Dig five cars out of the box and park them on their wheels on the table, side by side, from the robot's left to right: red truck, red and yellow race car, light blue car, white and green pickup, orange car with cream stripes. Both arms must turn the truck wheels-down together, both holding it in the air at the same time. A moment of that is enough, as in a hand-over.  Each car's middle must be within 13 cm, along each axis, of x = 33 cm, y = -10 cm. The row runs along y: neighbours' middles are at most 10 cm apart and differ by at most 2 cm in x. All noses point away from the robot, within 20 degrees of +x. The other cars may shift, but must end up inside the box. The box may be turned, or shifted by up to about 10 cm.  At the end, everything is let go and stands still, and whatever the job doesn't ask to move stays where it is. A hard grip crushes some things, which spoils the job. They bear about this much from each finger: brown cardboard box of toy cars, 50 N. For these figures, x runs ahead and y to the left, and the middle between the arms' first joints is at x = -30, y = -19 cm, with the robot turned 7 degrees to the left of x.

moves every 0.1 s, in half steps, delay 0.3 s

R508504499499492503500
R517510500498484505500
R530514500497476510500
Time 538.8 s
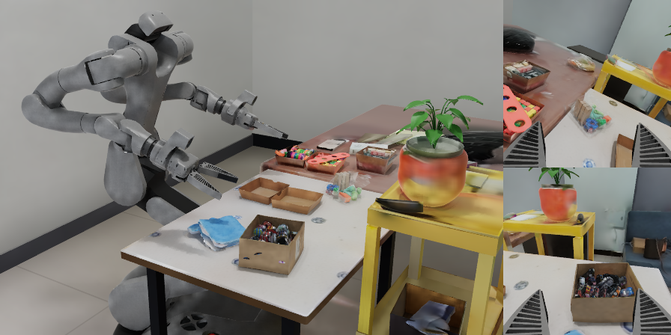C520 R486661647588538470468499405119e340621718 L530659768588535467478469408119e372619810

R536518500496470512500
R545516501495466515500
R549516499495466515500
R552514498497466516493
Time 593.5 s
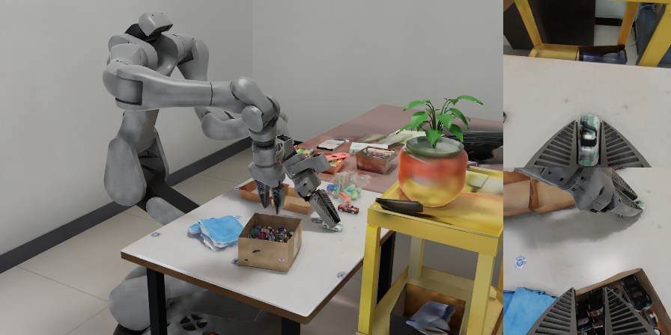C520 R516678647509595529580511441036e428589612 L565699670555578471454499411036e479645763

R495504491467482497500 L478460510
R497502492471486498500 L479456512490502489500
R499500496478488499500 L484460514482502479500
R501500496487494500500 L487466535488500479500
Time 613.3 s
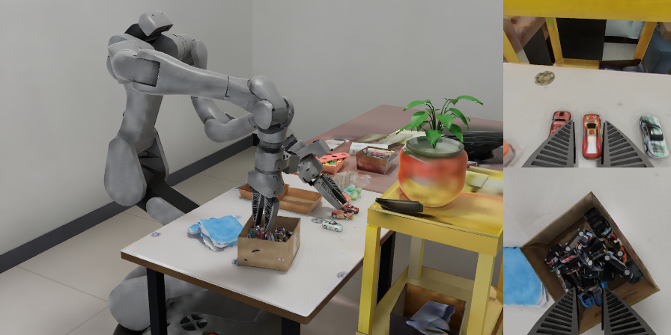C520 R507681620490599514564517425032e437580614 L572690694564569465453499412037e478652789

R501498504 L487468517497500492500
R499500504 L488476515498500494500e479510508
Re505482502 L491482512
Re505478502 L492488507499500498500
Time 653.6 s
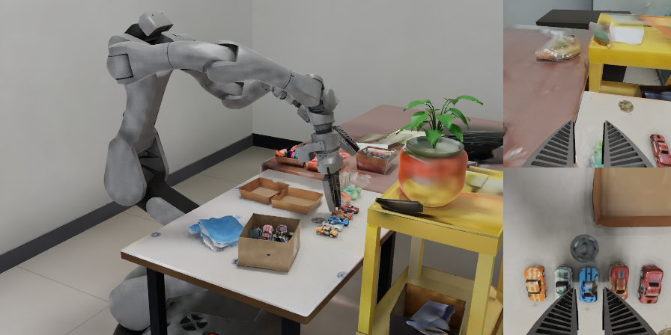C520 R565689683518598487546503589035e479578661 L591665743571562467459500409037e485626837

R493464511e491484480
R503484501
R507490502
R506490504
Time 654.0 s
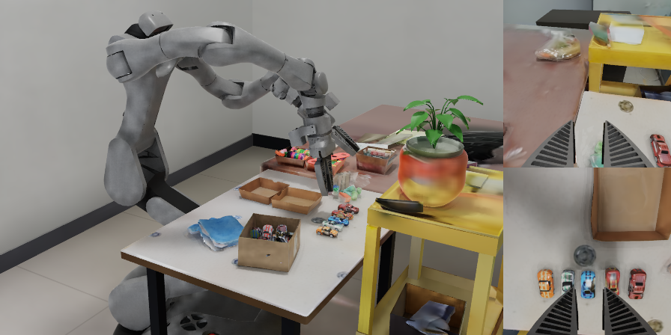C520 R560680685518598487547503588035e477568656 L591665743571562467459500409037e485626837

R506490504
R506492504
R504494501
R503496501
hold
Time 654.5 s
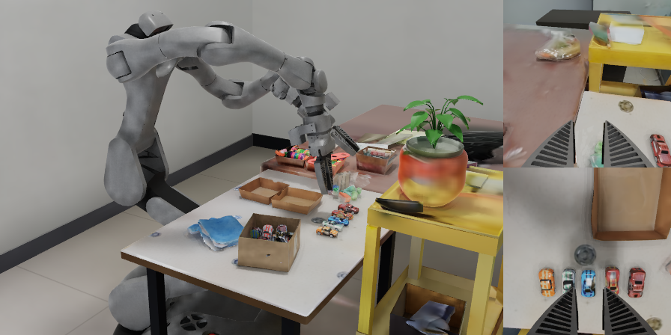C520 R561679685519597487546503589035e477568655 L591665743571562467459500409037e485626837

hold
hold
hold
hold
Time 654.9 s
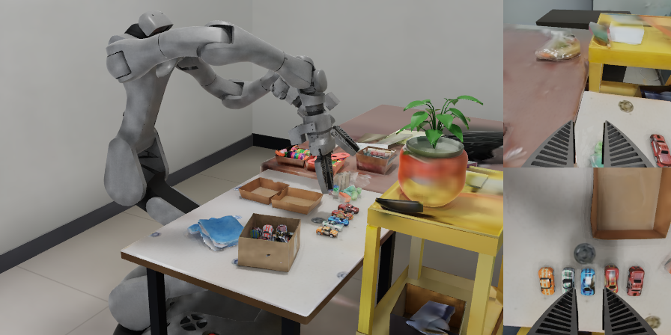C520 R561678686519597487546503589035e477568655 L591665743571562467459500409037e485626837

hold
hold
hold
hold
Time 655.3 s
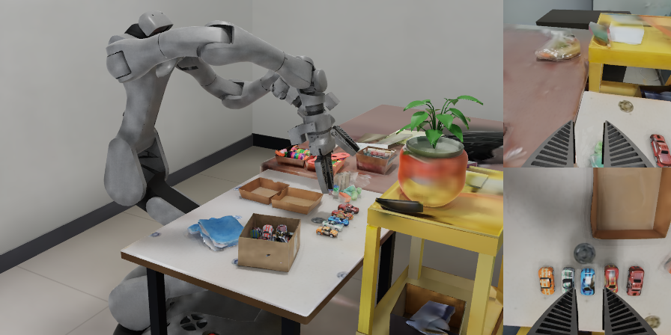C520 R561678686519597487546503589035e477568655 L591665743571562467459500409037e485626837

hold
hold
hold
hold
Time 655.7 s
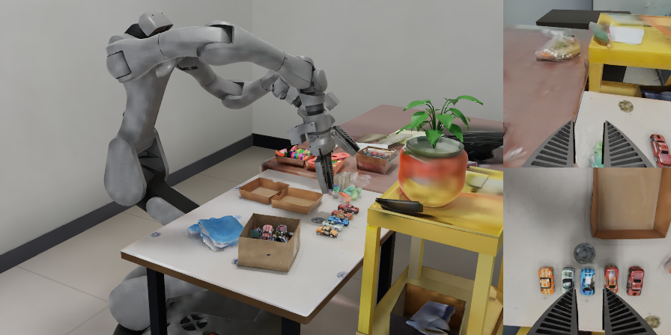C520 R561678686519597487546503589035e477568655 L591665743571562467459500409037e485626837

done
